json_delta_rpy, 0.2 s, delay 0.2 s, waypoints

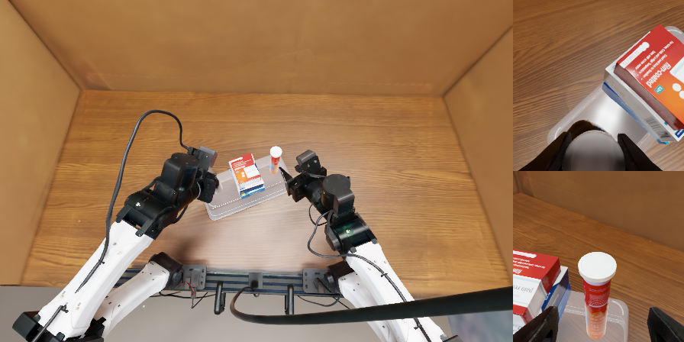R 289 -98 245, 80 52 -29, 56 -83 6, 57. L 260 128 237, 64 -24 -73, -34 -94 1, 29. Camera -8 -21 874, 41 3 -91, 3 -100 -2

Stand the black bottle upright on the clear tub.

{"right": {"position": {"x": 0.0, "y": -0.1, "z": -0.4}, "rotation": {"roll": 0.3, "pitch": -0.7, "yaw": -0.1}, "grip": 0.64}, "left": {"position": {"x": -1.6, "y": 3.2, "z": -12.6}, "rotation": {"roll": 0.3, "pitch": -0.3, "yaw": -0.4}, "grip": 0.27}}
